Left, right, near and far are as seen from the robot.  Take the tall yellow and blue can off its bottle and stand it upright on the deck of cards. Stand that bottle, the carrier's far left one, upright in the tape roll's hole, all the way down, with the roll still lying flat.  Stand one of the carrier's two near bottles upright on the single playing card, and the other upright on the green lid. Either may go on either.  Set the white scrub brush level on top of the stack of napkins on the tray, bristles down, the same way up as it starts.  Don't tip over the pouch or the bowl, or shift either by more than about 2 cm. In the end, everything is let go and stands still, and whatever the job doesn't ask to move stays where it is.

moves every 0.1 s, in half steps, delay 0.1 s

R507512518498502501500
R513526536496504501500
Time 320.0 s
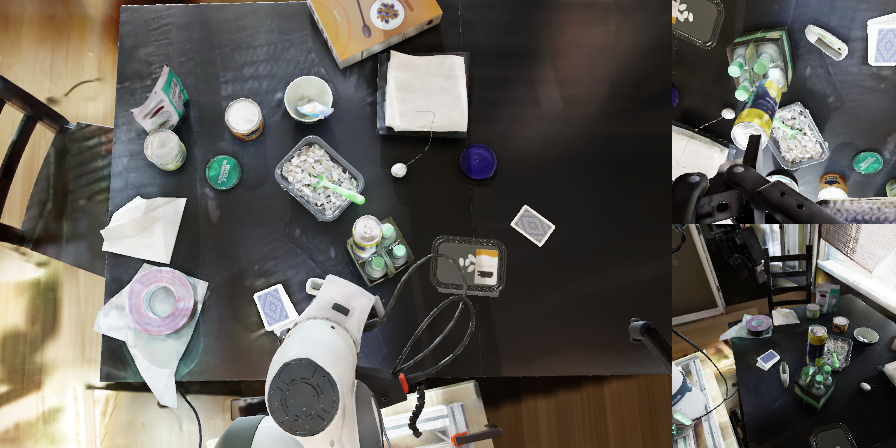C579 R497727257509596526407518467088e516677123

R521542558491508502500
R531554573487510503500
R535554578485512505500
R536552582484514503500
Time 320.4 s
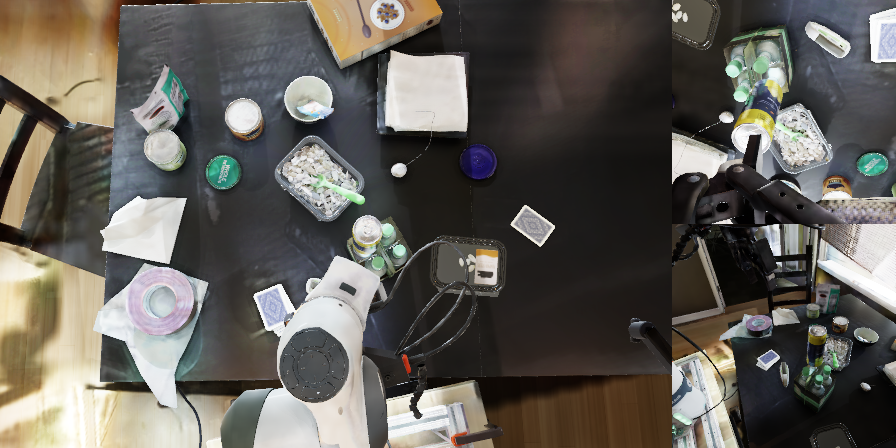C579 R499733263507597523406514469088e514671130

R536548585484514503500
R535544583484514503500
R535546586484514503500
R533548588484514506500
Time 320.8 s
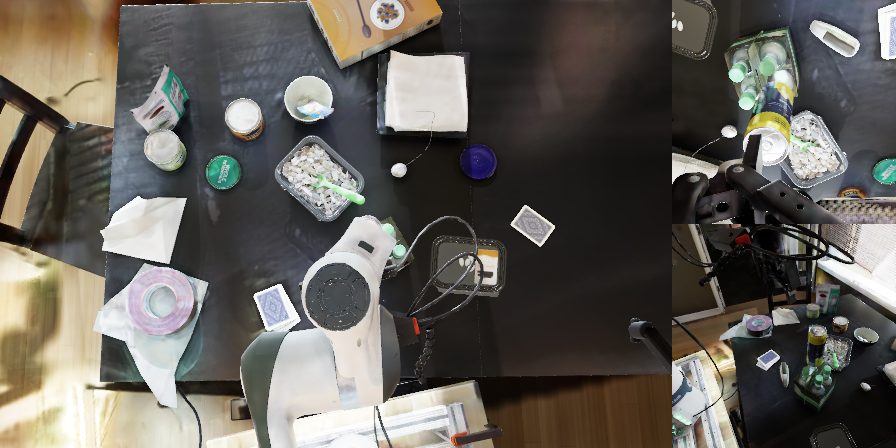C579 R503741274506599516404510474088e512662145

R532546586484514506500
R528548582485516507500
R524546574485514507500
R519540565488514508500
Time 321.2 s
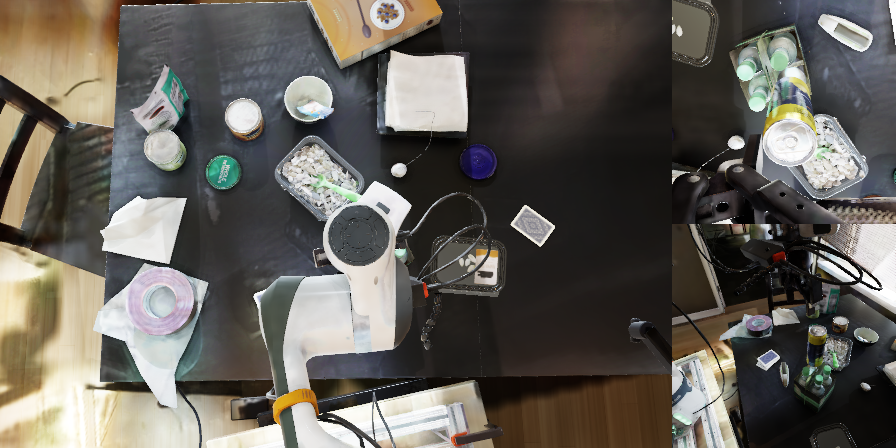C579 R507748283505599509403507478088e510657160

R517534557490512506500
R512524545494510505500
R509520535494508505500
R505518525497506505500
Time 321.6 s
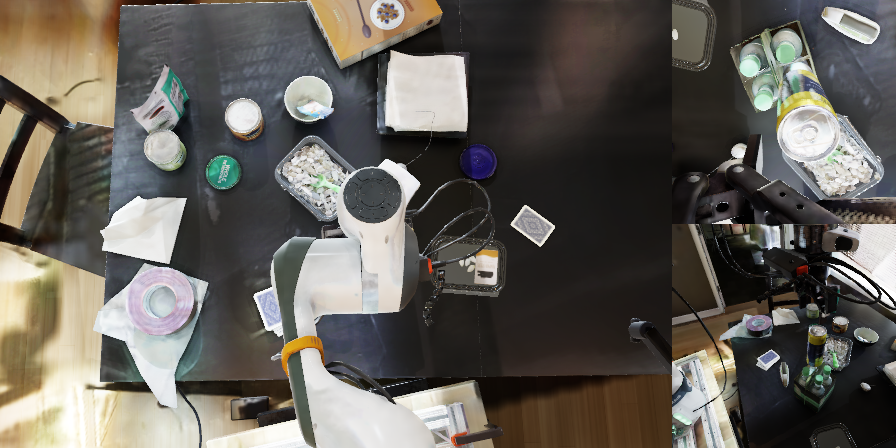C579 R510754292503600503401504484088e509654174

R504516520497506505500
R503516516498506504500
R503514516498506504500
R503514516498506504500
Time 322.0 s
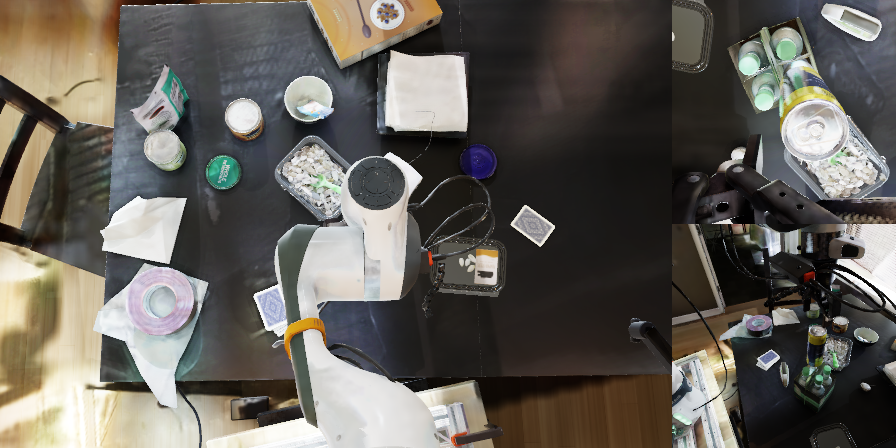C579 R511757294502600501401502485088e509654179

R505514515498506504500
R503510513498506504500
R502506509498504504500
R501500507
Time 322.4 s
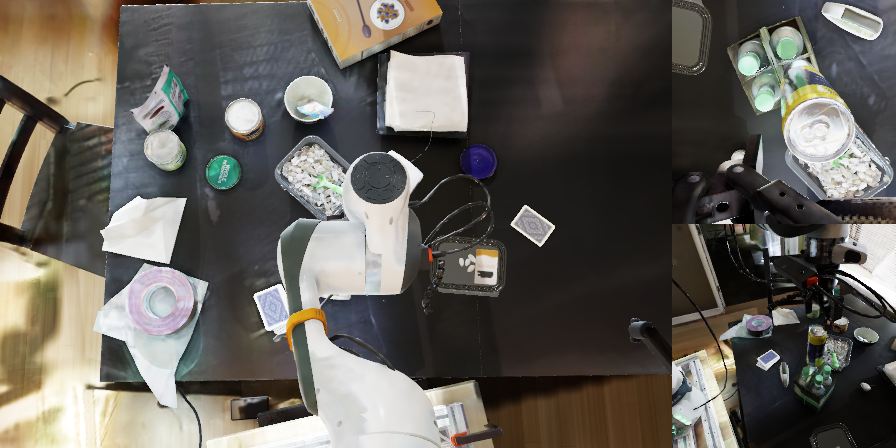C579 R511760295502600500401502486088e509654181

R501498507
R501496504
R501498504
hold
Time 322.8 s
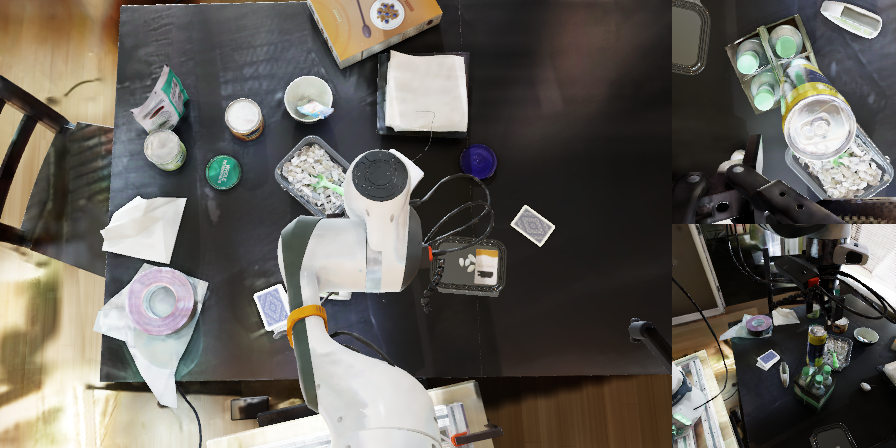C579 R511760295501600500401501487088e508654182

hold
hold
hold
hold
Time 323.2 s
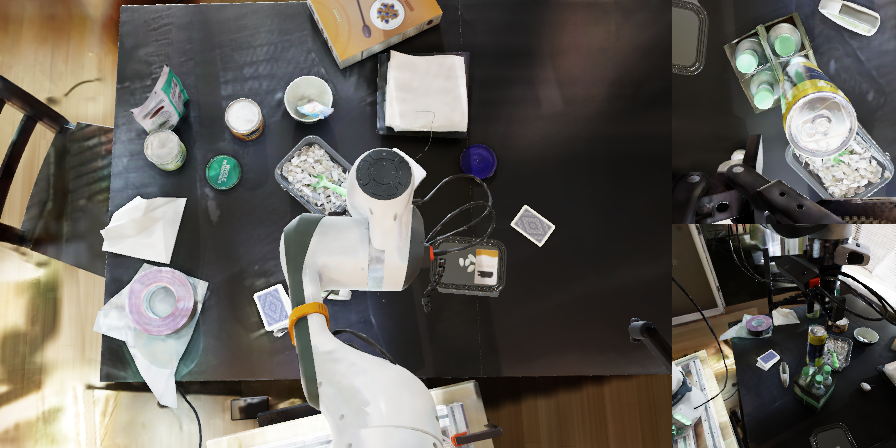C579 R511760296500600500401500488088e508654183

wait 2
R500522497
R500540500
R500546500
R500552500
R500550497
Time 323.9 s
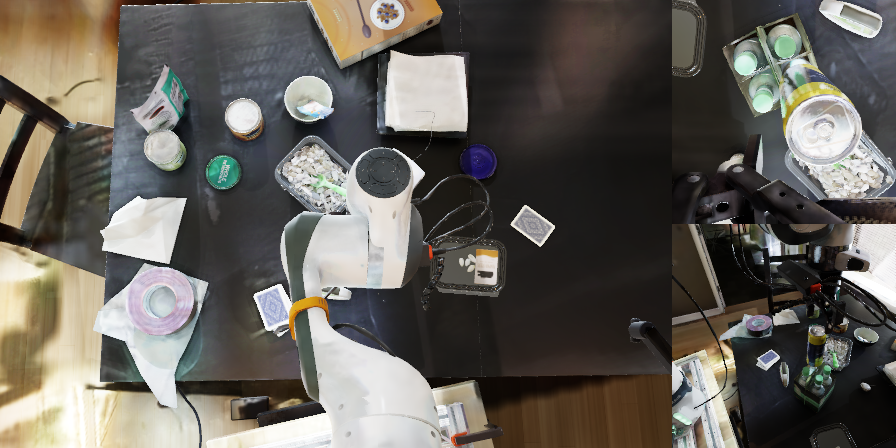C579 R511763296500600499401500488088e508654185

R500544497
R499532496
R499526496
R499524496
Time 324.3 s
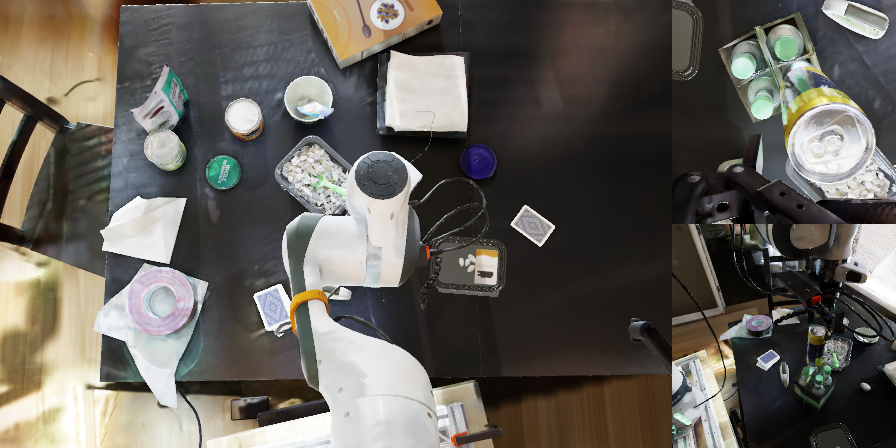C579 R511769297500600498401500488088e508655188

R499524496
R499526496
R500526494
R500522494
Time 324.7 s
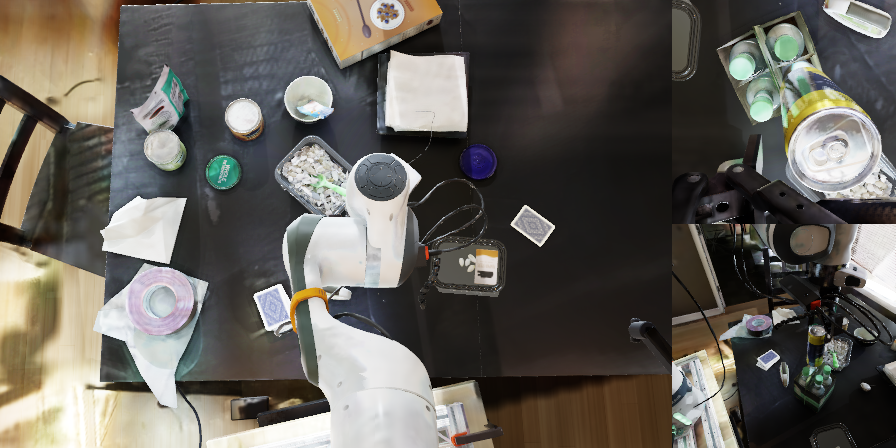C579 R511772297500600498401500488088e508655190

R500516494
R499512496
R498508494
R498506494
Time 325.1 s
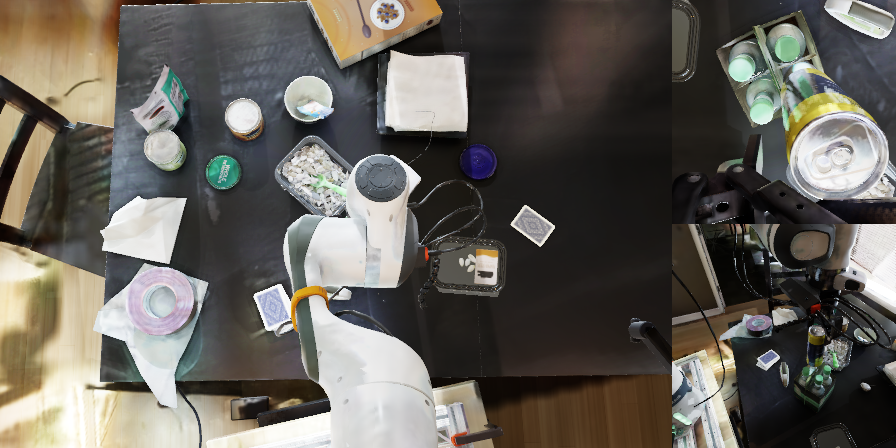C579 R511774297500600498401500488088e508655191

R498506494
R498506494
R498504494
R498502494
R499498496
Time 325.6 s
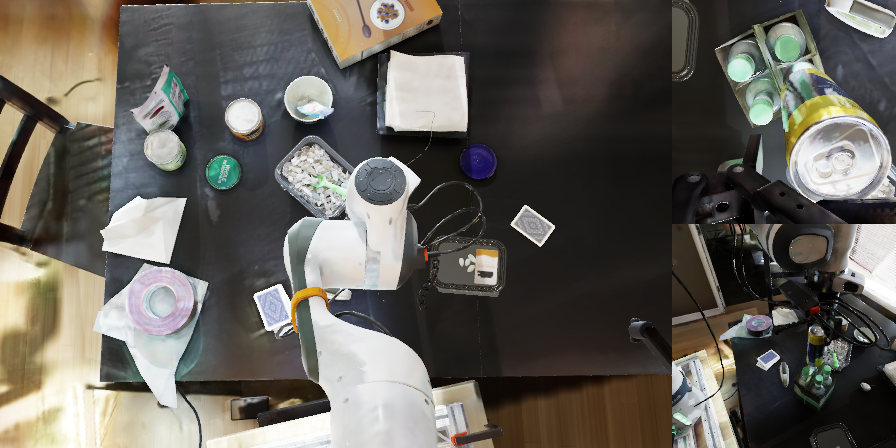C579 R511775297500600499401500488088e508655191

R499496496
R499494496
R500494497
R499496498
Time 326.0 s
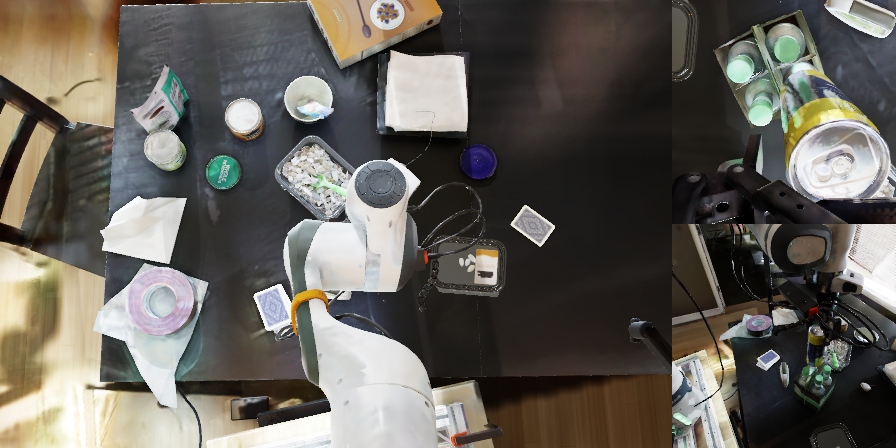C579 R511775296500600499401500488088e508655190

hold
hold
hold
hold
R500502500500500500460
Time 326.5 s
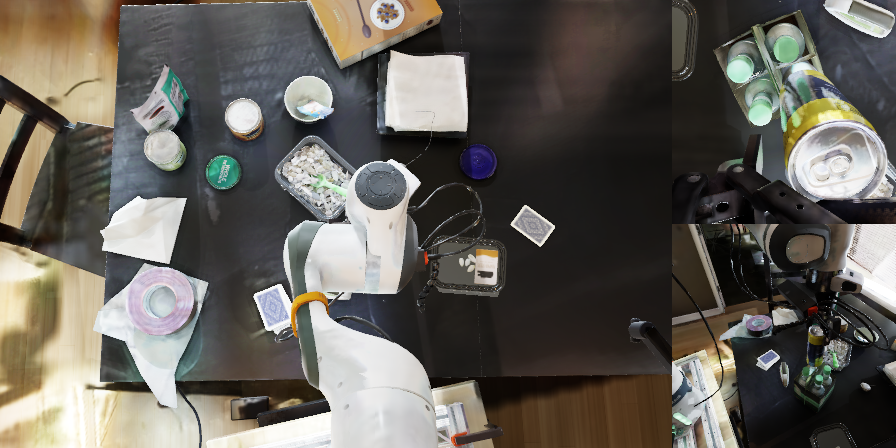C579 R511774296500600500401500488088e508655189

R500502500500500500460
R500502500500500500460
R500502500500500500460
R500502500500500500460
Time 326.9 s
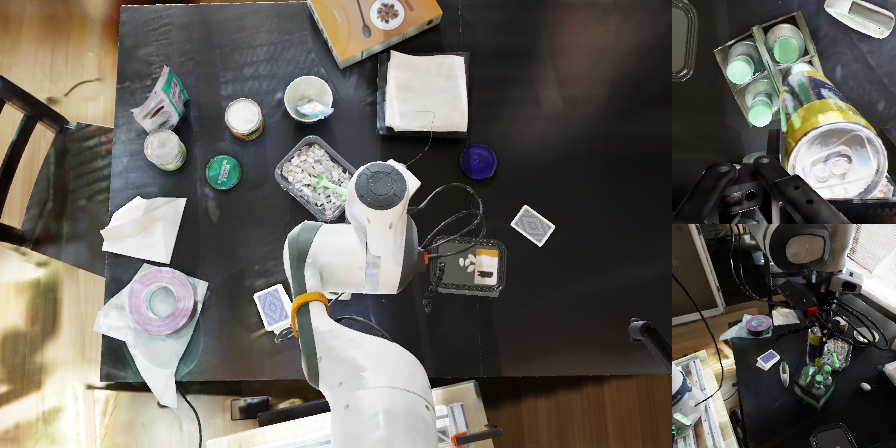C579 R511774296500600500401500488061e508655189

R500502500500500500460
R500500500500500500460
R501500502500500500460
R500480500
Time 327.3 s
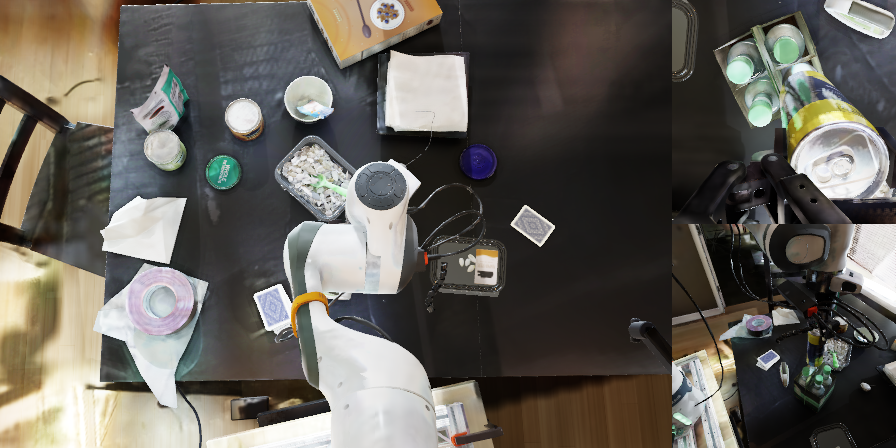C579 R511774296500600500401500488058e508655189

R500460500
R485432492500504500490
R470408481500506500490
R449430468500510500490
R432462458500514500490
R426498450499516498490
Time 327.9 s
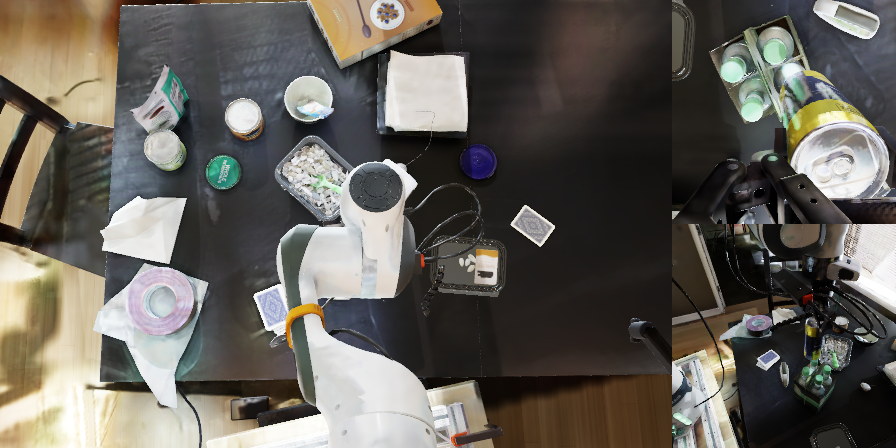C579 R507767294499600500401499489058e508654184

R425524443499518498490
R429534445499520498490
R431534451502520499490
R432532455504520499490
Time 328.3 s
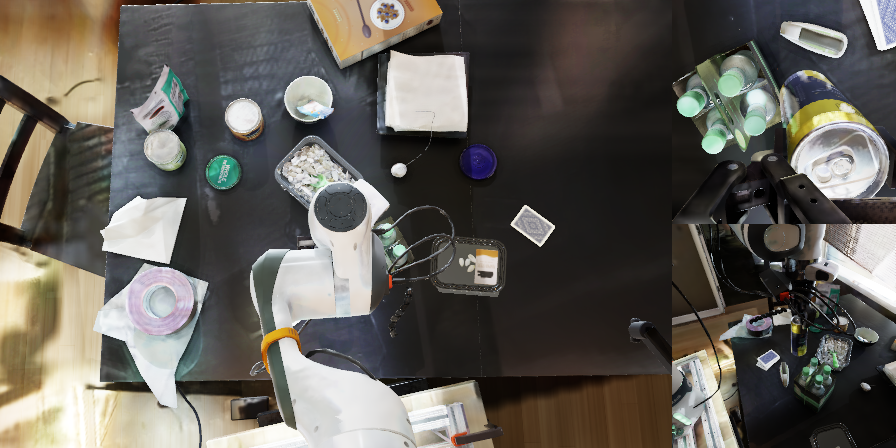C579 R496772286499600498400499495058e507654180

R431530457504518499490
R431528457504518499490
R429528458504518499490
R429528458504520499490
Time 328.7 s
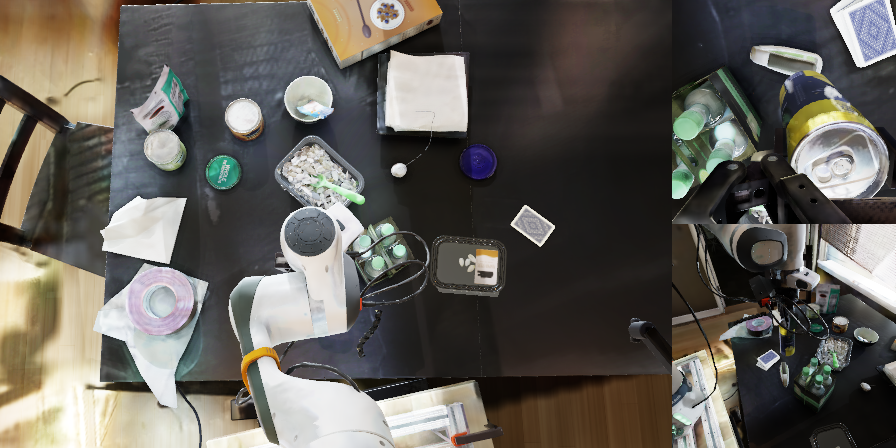C579 R487779279499600497400500500058e506654179

R429528458506520500490
R429532458504520499490
R428534459504518499490
R429534461504518499490
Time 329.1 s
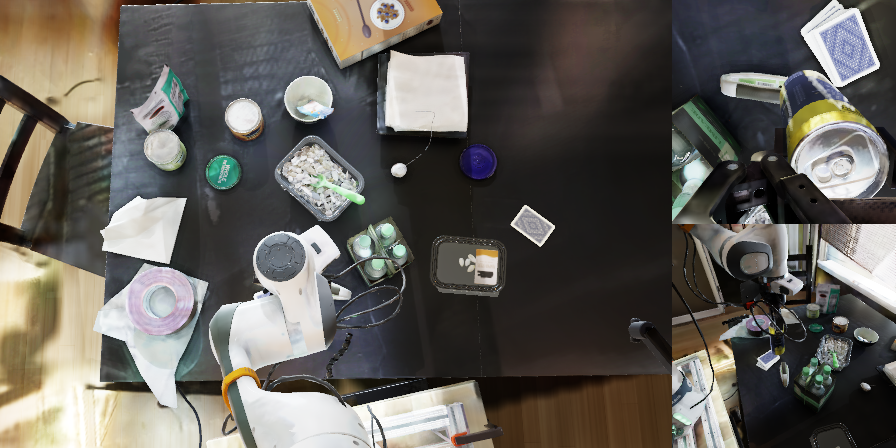C579 R476787271499600498400500508058e504654179

R433542468504518499490
R441544474503518500490
R449544481503516500490
R456538485502514499490
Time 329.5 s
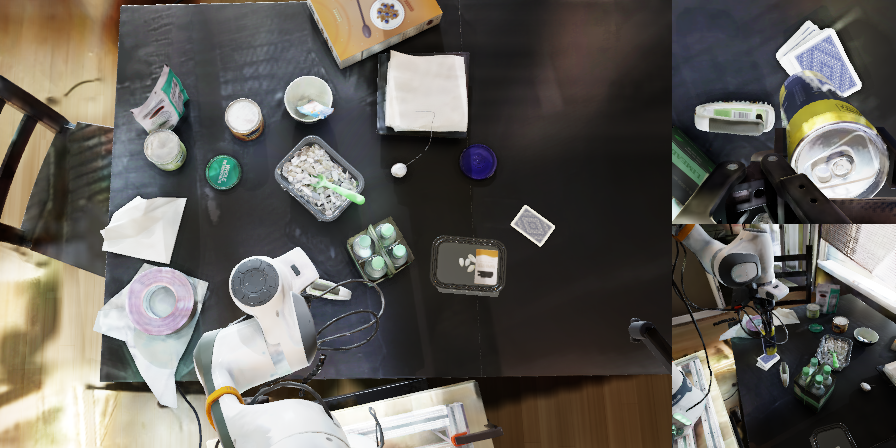C579 R467794265500600499401500514058e502654180

R464528492502512499490
R470522496501510502490
R476518502503508500490
R480516504503508500490
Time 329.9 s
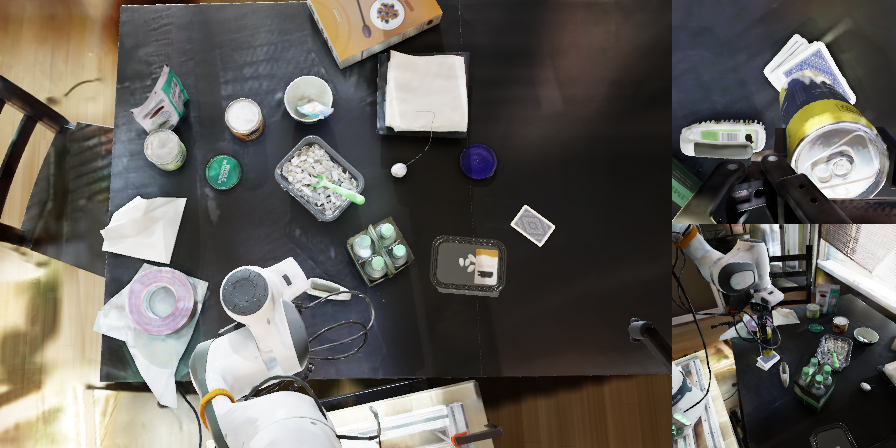C579 R464799262500600499402500518058e500655185

R480514504502508499490
R481514503502508499490
R483514504502506499490
R483512504502506499490
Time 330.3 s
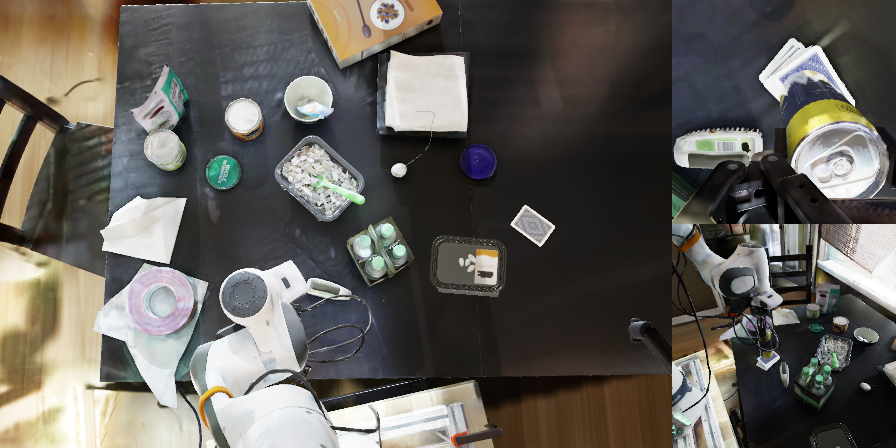C579 R463802261500600499402500520058e499655188

R484508506
R485502507
R488498508
R488494510
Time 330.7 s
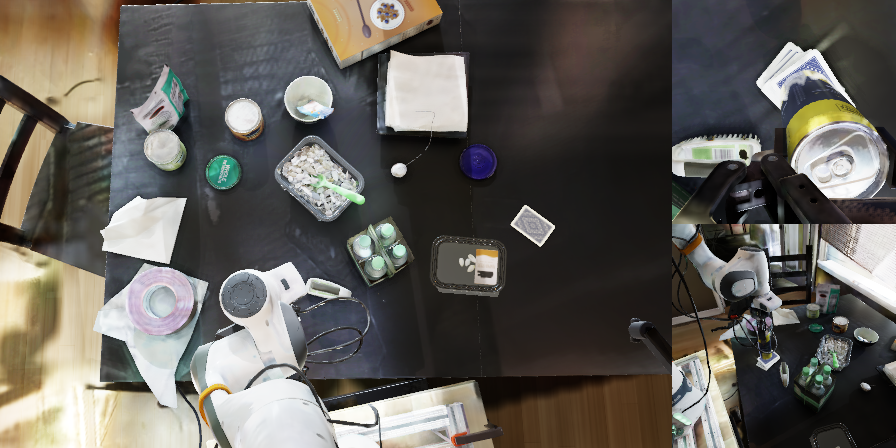C579 R462805261499600498402500521058e498655190

R488494510
R489494509
R492494509
R497496508
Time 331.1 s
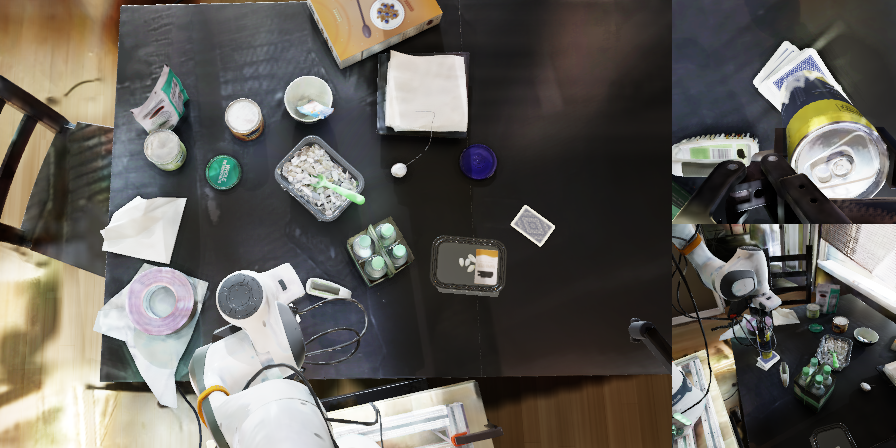C579 R461804261500600500403500522058e498655190

R500498506
hold
hold
hold
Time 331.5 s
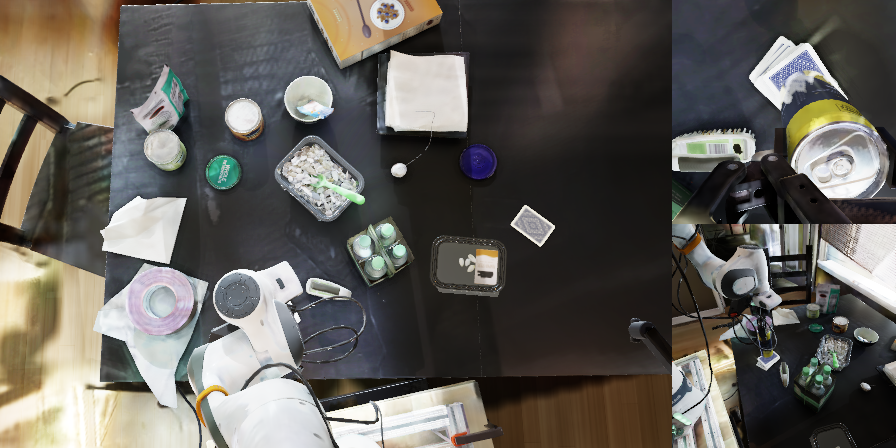C579 R460804262500600500403500523058e498655190

hold
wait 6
R502508499
R502516499
R500522500
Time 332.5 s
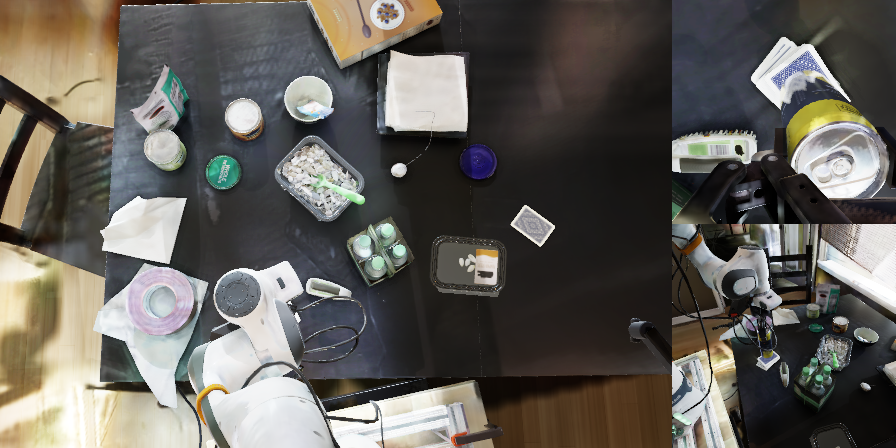C579 R461804262500600500403500523058e498655191

R498526501
R495522504
R494522505
R495522507
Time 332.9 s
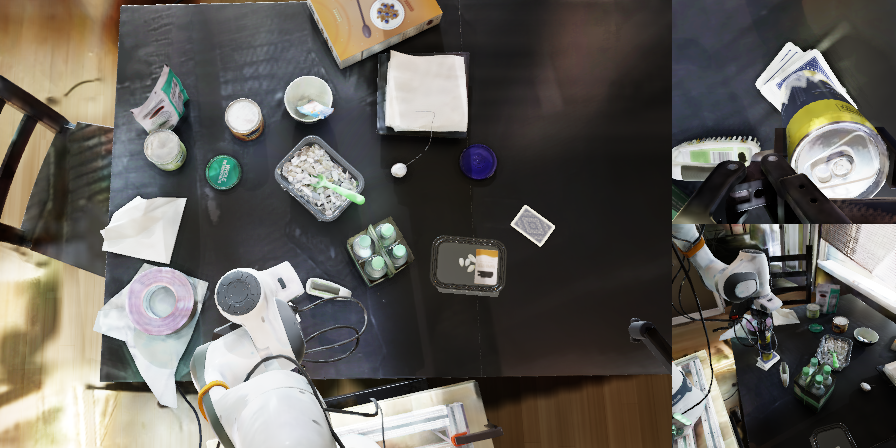C579 R461807261501600498402502522058e497656194

R495522507505502503490
R495518507505502503490
R494512505
R494508505
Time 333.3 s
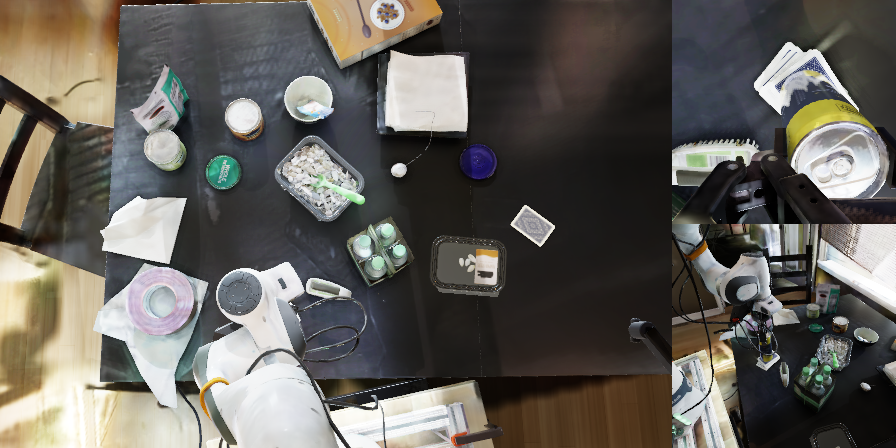C579 R461810261501600498402501522058e496657196

R494504505
R495502507
R495502507
R497504503
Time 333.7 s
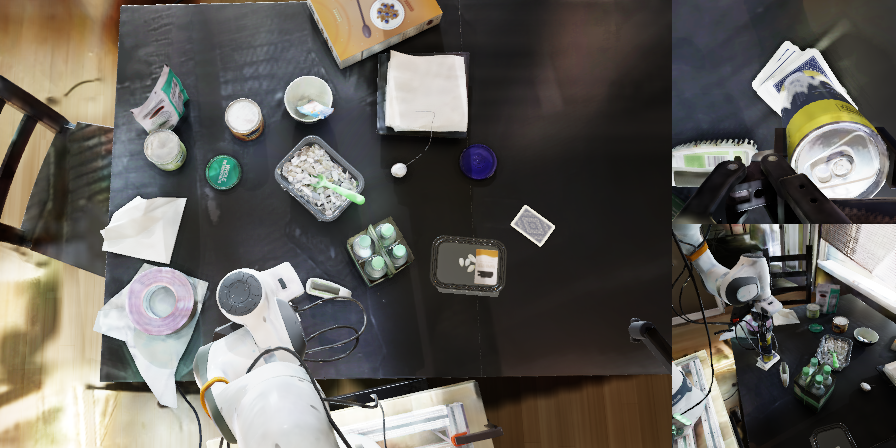C579 R461810262501600499403501522058e496657197

hold
R500504497
R502502496
R503500495
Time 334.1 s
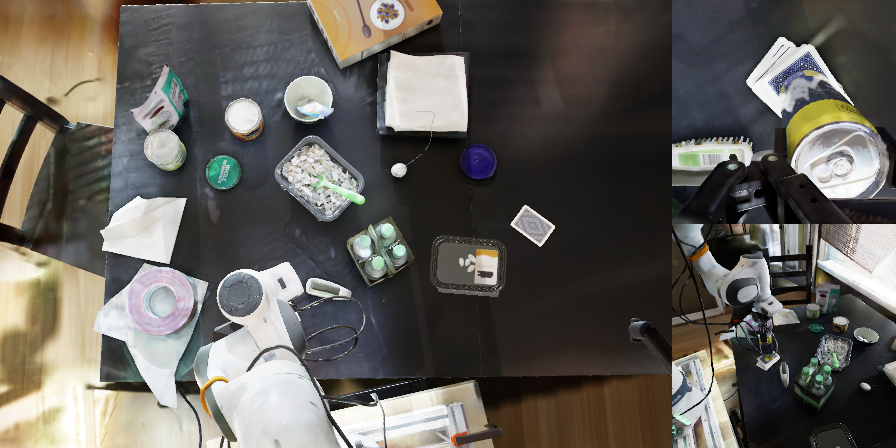C579 R460810263500600500403500523058e496657198

R503498495
R502498496
hold
R502496499
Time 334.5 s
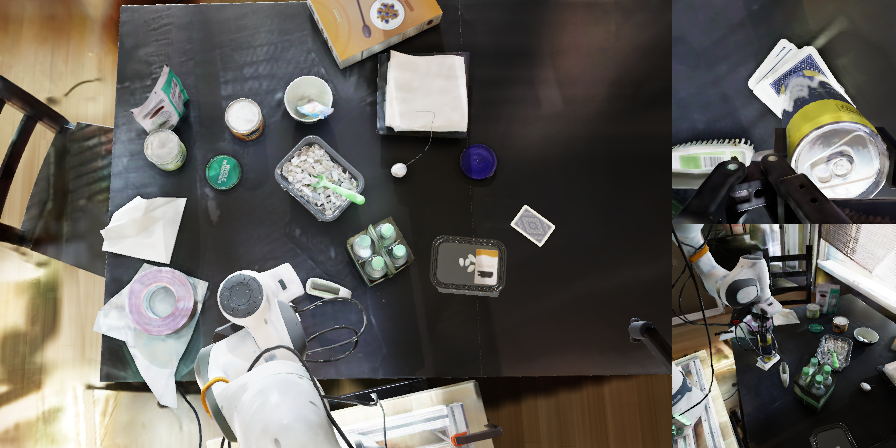C579 R460811262500600500403500523058e496657198

R500496500
R500496500500500500519
R500494500500500500519
R500494500500500500519
R502494499500500500513
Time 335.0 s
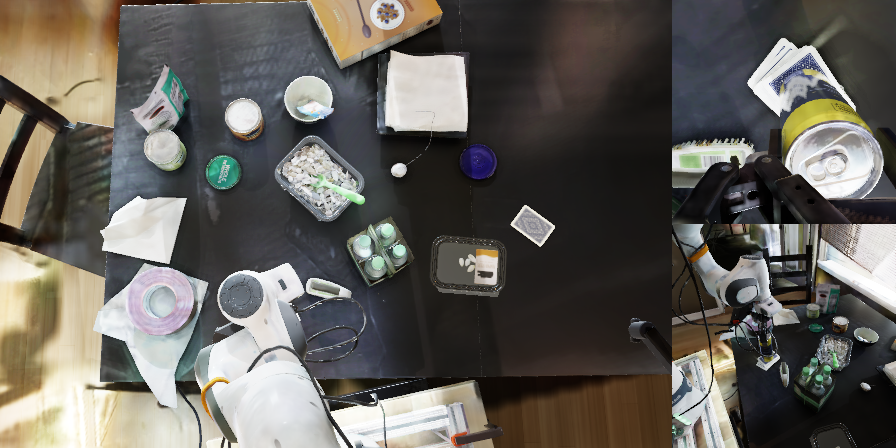C579 R460810263500600500403500523068e496657197

R503472495
R503448492
R509408492496502498500
R513374494494504500500
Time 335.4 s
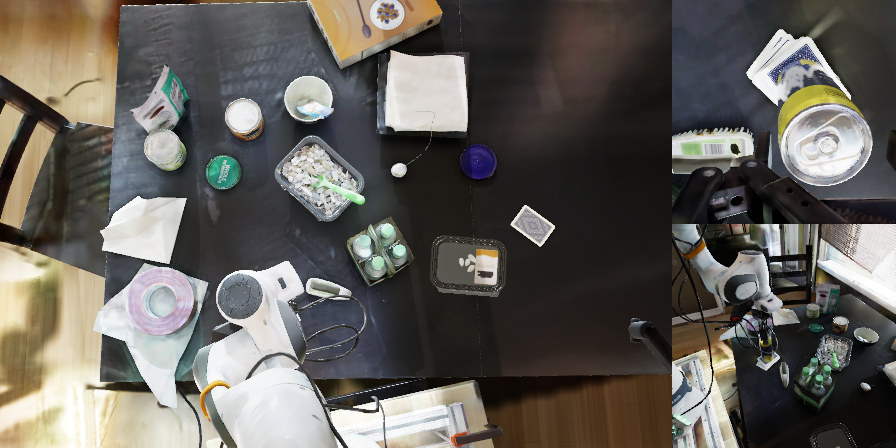C579 R461806264500600502403499524077e497656192

R533390511496514501500
R552418527495524504500
R559454529494528502500
R567484535491534502500
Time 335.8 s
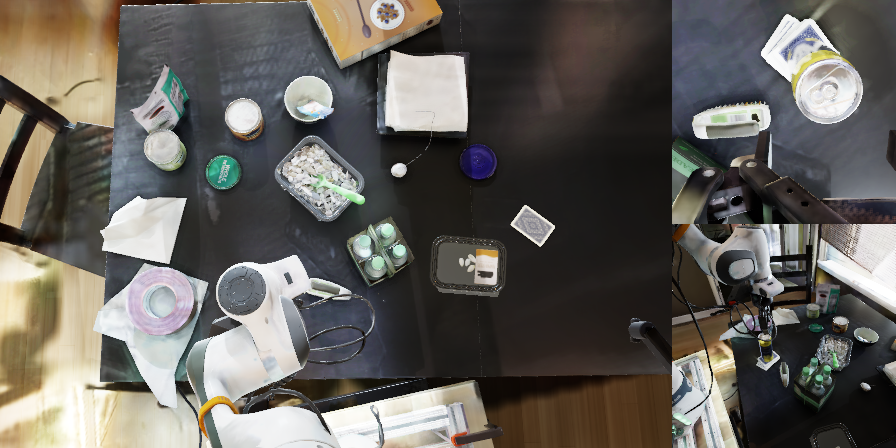C579 R466790267501600504405499532077e502654178

R568500542491538502500
R562506544491536502500
R566508549490536501500
R568512552490538501500
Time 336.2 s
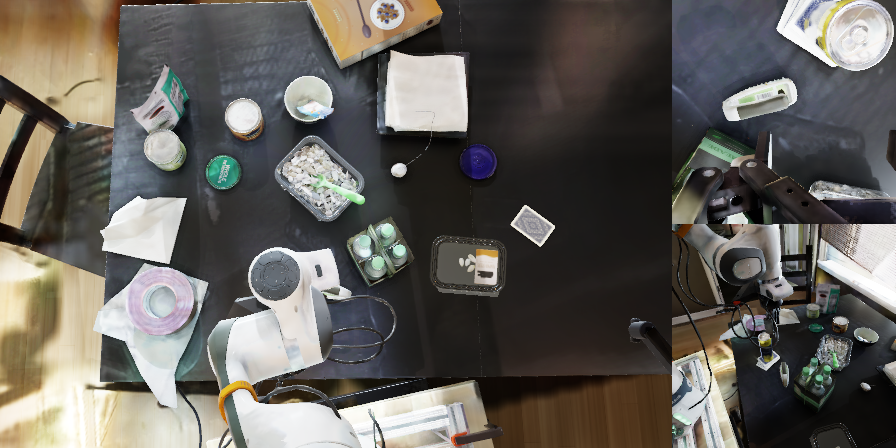C579 R476788272500600504411498546077e503654176

R566514552490534501500
R568514555490536501500
R572516557490536501500
R567516553489534499500
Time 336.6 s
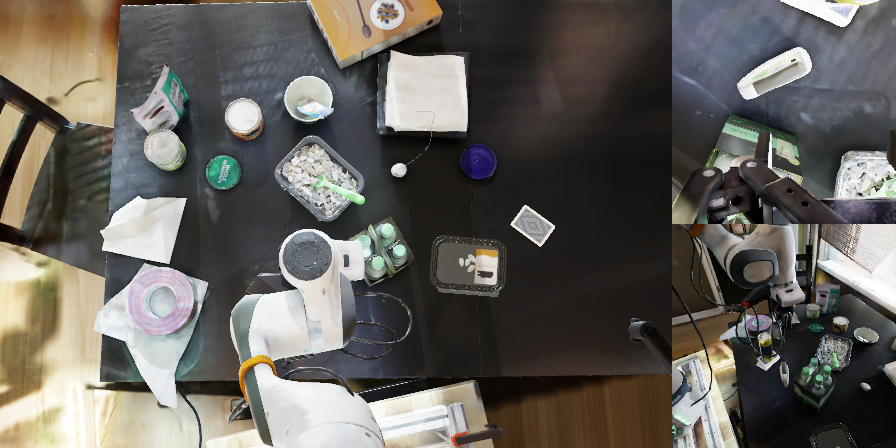C579 R486787278499600504422497562077e504654180

R567518553489534499500
R563520552489532499500
R558520545490530501500
R551522541490526501500
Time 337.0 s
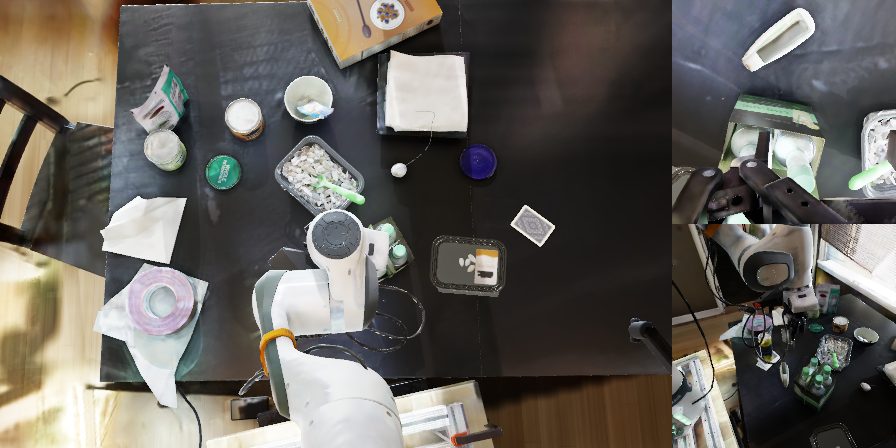C579 R497787286499600504435496576077e504655187

R535520528489516499500
R527526522490514498500
R521530519492512499500
R520534517492510499500
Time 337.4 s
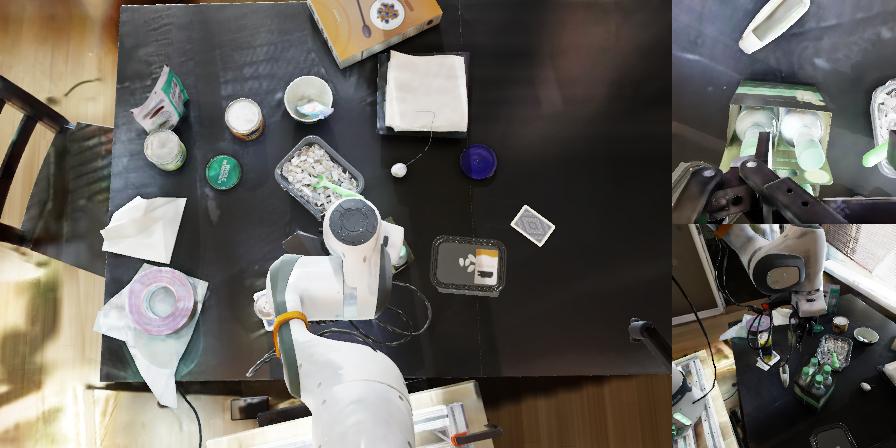C579 R502787290500600504442497582077e505655190

R520534517492510499500
R520534520492508499500
R520534520493508501500
R520534520494508500500
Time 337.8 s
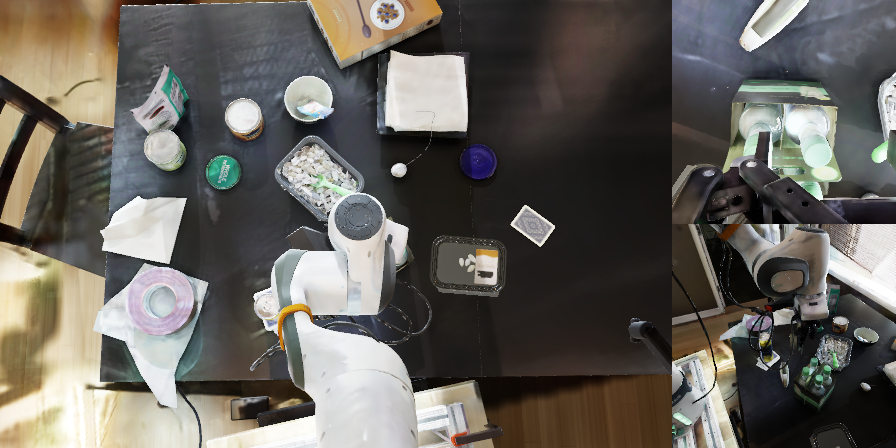C579 R504789291500600502447498585077e506655193

R518532518494508500500
R513528518494506500500
R509524516
R507522515
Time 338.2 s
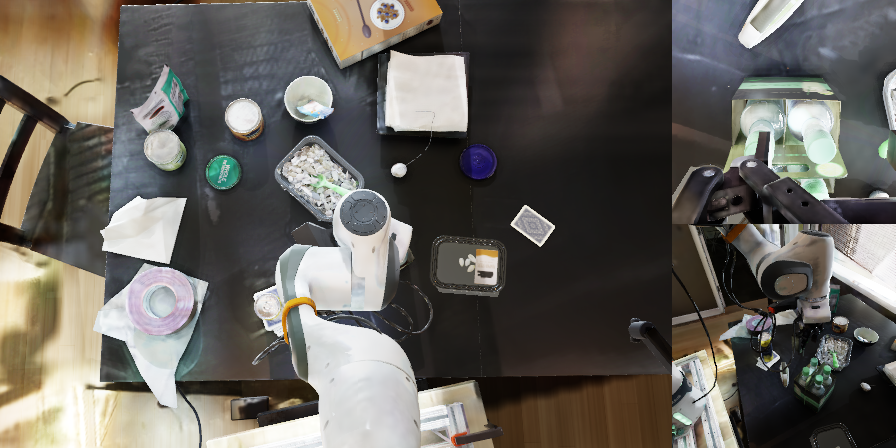C579 R506791292500600501450499587077e506656196

R508522512
R506522510
R505520509
R504516507
